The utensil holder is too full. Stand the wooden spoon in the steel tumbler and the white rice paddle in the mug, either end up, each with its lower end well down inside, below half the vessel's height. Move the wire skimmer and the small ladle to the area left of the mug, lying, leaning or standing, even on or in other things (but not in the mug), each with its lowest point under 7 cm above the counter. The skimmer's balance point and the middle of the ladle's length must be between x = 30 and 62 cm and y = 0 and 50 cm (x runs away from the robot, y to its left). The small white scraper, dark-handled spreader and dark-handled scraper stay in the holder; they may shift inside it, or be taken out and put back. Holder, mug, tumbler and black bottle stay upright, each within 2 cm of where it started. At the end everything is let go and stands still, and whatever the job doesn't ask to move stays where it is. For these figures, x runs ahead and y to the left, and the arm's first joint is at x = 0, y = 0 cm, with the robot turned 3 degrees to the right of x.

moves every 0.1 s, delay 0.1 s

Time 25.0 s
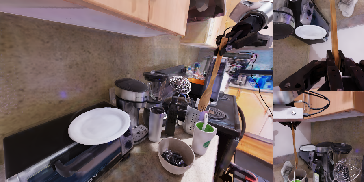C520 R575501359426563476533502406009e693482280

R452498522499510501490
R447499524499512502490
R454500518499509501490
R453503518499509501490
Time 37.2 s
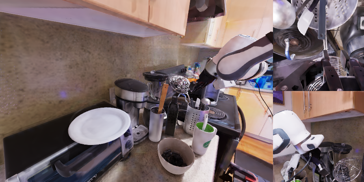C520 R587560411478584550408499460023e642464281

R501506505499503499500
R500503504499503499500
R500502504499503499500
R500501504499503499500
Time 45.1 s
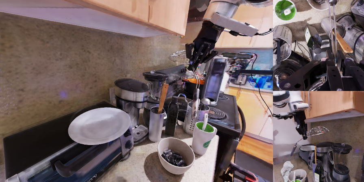C520 R559519368479597513402479495010e647467264

R481499455489505505490
R478501449487506505490
R484501457490504504490
R485504456490504504490
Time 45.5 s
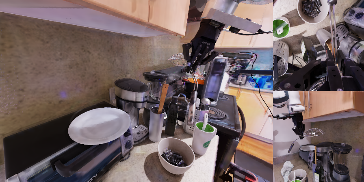C520 R553520359477597506403477503010e647468263

R486508453490504505490
R484512448489505505490
R490509456491503504490
R491512457492503504490
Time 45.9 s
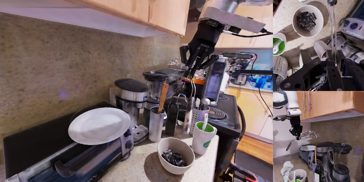C520 R548523349475597500404475510010e648468262

R491515456492503504490
R489520451491504505490
R491515460494503505490
R491517462495503505490
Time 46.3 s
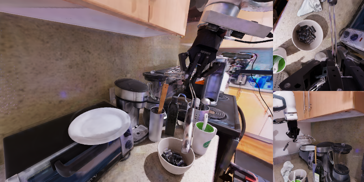C520 R545528340475597494404476515010e649469260

R491520462495503505490
R490525458494503505490
R493519466496502505490
R494522468496502505490
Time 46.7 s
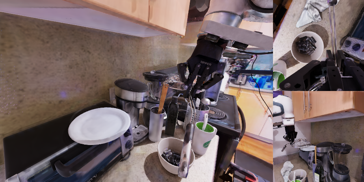C520 R541536330474596490405476520010e650470258

R494525469496503505490
R493531467495503505490
R495523473496502505490
R496526476497502504490
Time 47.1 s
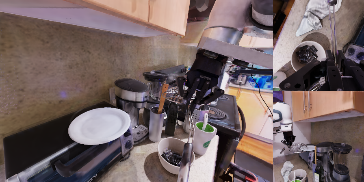C520 R539545323472595488406476523010e651471256

R497529478497502505490
R496536477497502505490
R497527481497501504490
R497530484498500504490
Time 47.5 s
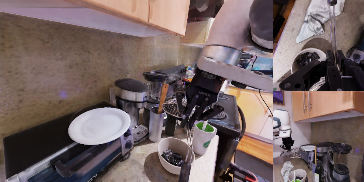C520 R538555318471595487407475526010e652471256

R496533488498500504490
R496540489498500504490
R497531490498499503490
R497533491498498503490e496492517
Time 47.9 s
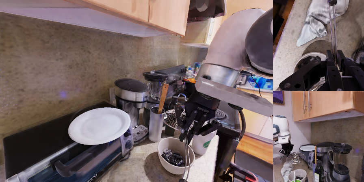C520 R538566317471595488407475528010e651471257

R496535492498497504490e492491521
R495541491497497504490
R496532491497497503490
R497533492497497503490
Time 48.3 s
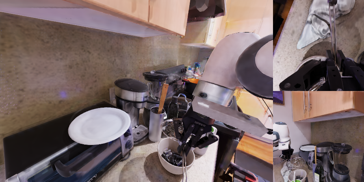C520 R538577316470595487407475528010e648468262

R496531493498498503490
R496531493498498503490
R497529492499498503490
R497521493498498503490
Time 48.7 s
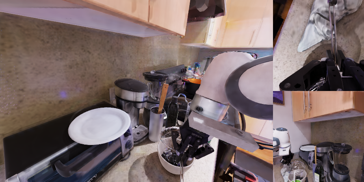C520 R538587316470594487407474528010e642466269

R497517493499498503490
R498513494499498502490
R498512494499498502490
R499510494499498502490
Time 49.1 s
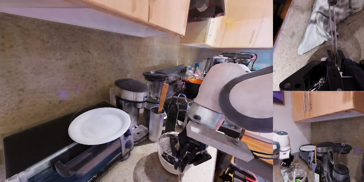C520 R537593315470594486407474527010e638465274

R499509495499498503490
R499509495499498503490
R499510495
R500509495
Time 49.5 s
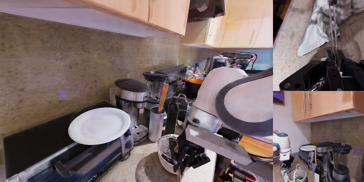C520 R537596315469594485407474527010e636464276

R500507495
R500504496
R500502496
R500500497
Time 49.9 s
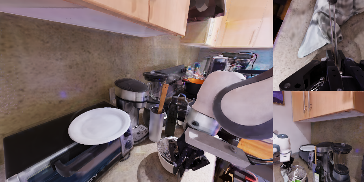C520 R537598315469594485407474527010e635464278

R500499497
R501499497
R501499498
R501499499
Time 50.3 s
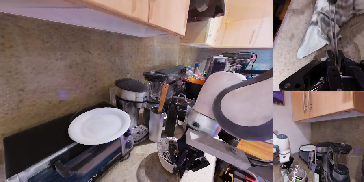C520 R537598314468594485407473526010e635464279

R501498500
R501498501
R501498501
R501498500
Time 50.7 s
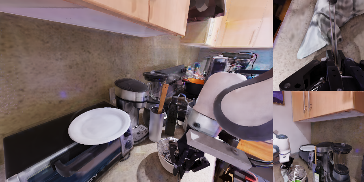C520 R537598314468593485407472526010e635464279

hold
R501499499
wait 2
R501499499500500499525
R501499499500500499525
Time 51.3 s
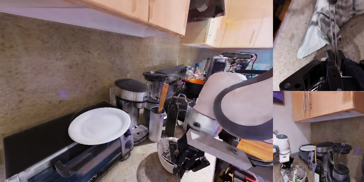C520 R537598314468593485407472526010e635464279

R501499499500500499525
R501500499500500499517
R501501499500501499509
R501502499
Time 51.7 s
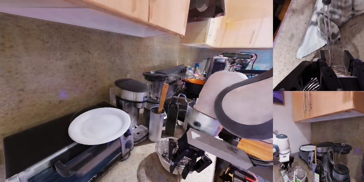C520 R537597314467593485408472526035e636464278

R501502499
R501502499
hold
hold
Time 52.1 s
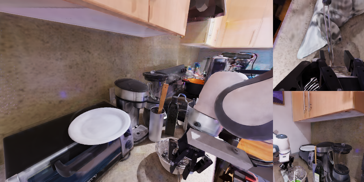C520 R537597314468593485408472526035e636464278

hold
hold
hold
R500482502500500500505
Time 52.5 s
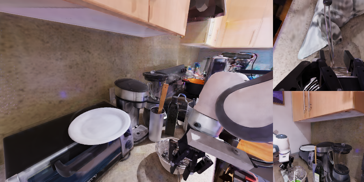C520 R537597314468594485407473527035e636464277

R500463502500500500505
R505443510501503499511
R509428518502506498507
R520428532504512494513
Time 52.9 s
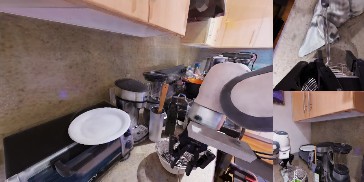C520 R538590315470594485407475527045e640466271

R528434543506517491508
R534443550506520488514
R535448553506521487508
R535452554506521487513
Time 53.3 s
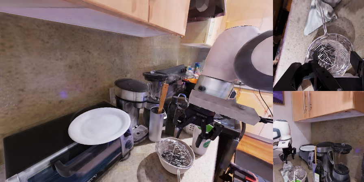C520 R545573325477597494410481539057e648470258

R533453555505521488506
R529460550504519489511
R524467545503516491505
R521472540502514492505
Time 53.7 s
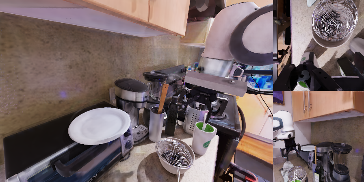C520 R557561341492600506419490557070e644473251

R512480528501509495500
R511484529501509495500
R512487532501509495500
R515488537501510494500
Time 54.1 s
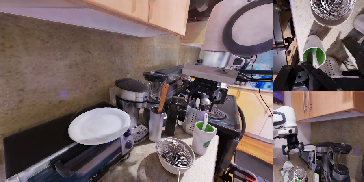C520 R566555353503599511428494569075e638473251

R509490530499507496500
R509493532499507496500e486488529
R511495535499507496500
R514496540499508495500
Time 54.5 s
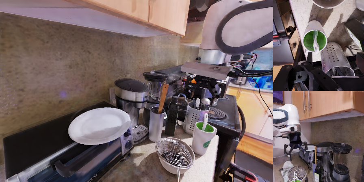C520 R574552362511598515436496577075e634472254

R509497532498506497500
R509499534498506497500
R511500536499507496500
R514500540500508495500
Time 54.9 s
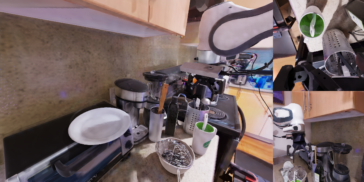C520 R581552371519597515443498582075e631470259

R508501533499506497500
R509501535499506498500
R510501538499506497500
R514502543500508496500
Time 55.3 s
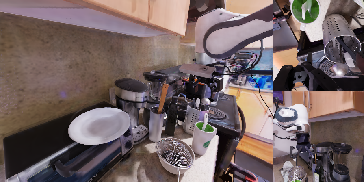C520 R588552380527595516451499587075e627468265

R508502536499505498500
R508504537498506499500
R510504539499506498500
R514504543500508497500
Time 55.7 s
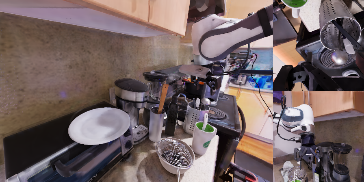C520 R595552390534593516459499591075e625467273

R509504535499506499500
R510512534498505500500
R511517532498504500500
R513521532498504500500
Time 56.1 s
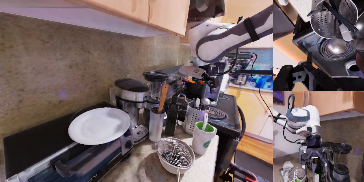C520 R601552398540590516466498594075e624465281

R509521529498503501500
R504523525498501502500
R499522521498500504500
R497522517498499504500
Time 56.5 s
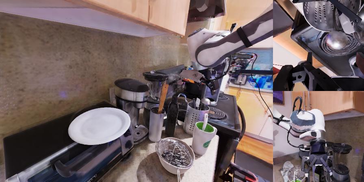C520 R608558404545588513472500596075e626465290

R495519515498498504500
R495517513499497504500
R494516512499497505500
R495516511499497505500
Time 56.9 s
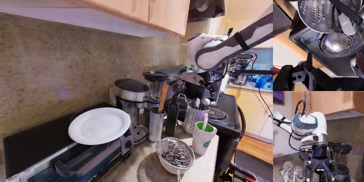C520 R610561406546588512473500596075e627464294

R496517510499498504500
R497518509499498504500
R496516509499497504500
R494514508499497504500
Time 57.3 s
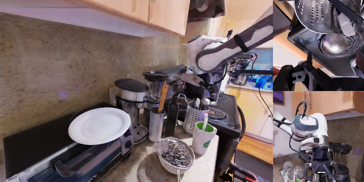C520 R611563407545588513474500597075e627464295

R493511507499497504500
R493510507499497504500
R492510507499497504500
R493510507499497504500
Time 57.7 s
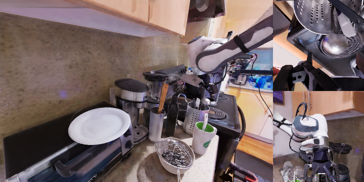C520 R611564407545588513474500596075e628465296

R494509505498498504500
R496506504498498503500
R498503502
R498500501
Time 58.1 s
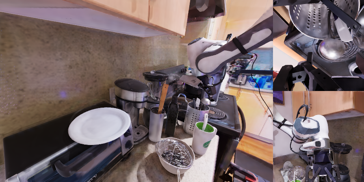C520 R610567409543590513473499596075e628465298

R498497500
R498497500
R498497500
R499497499
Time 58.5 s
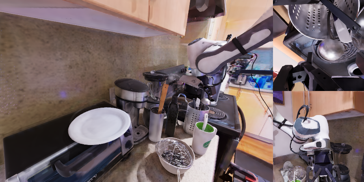C520 R609567409542590513471500596075e629465298

R499498499
R500499498
R501499498
R502499498
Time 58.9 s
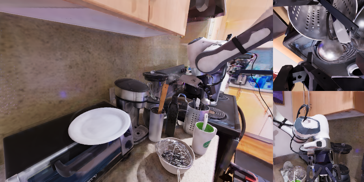C520 R609567409541590513471500596075e629465298

R502499498
R507509502499500500500
R512517504499500501500
R514523506499500502500
R512522506
R510522506
R508520506
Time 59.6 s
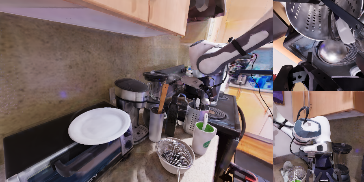C520 R612570410540591510472501596075e630465300

R507519506
R507518505
R506517505
R506516505
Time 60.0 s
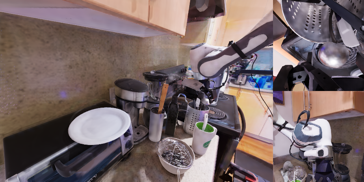C520 R614574411539592510471502596075e631465303

R506516505
R506516505503500500500
R504514504
R503511504
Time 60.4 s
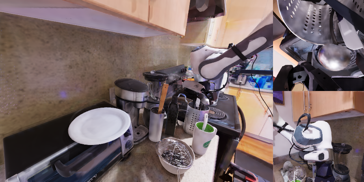C520 R615577411539592510471502596075e631465304

R502508503
R502507503
R502507503
R502507503
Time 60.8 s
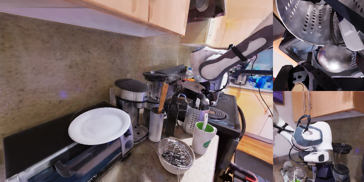C520 R615578411539592510471502596075e632465305

R501506502
R500505501
R499502500
hold
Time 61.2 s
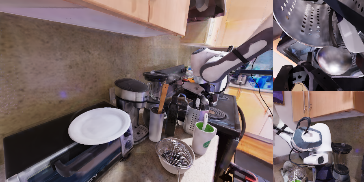C520 R616579412539591512471500596075e632465305

hold
R499499500500499500460
R499499500500499500460
R500499500499500500460
